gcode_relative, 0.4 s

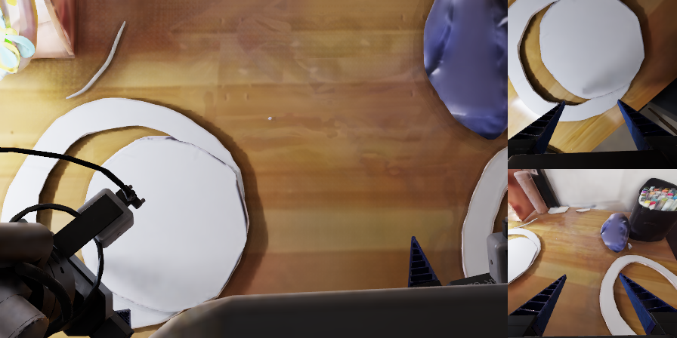R 245 -218 107, 81 13 -57, 17 -99 1, 103. L 227 182 40, 18 -19 -97, -73 -68 0, 103. Camera 135 8 876, 24 -1 -97, -6 -100 0

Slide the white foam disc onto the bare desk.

T2 G91 G1 X-1.6 Y0.3 Z-9.1
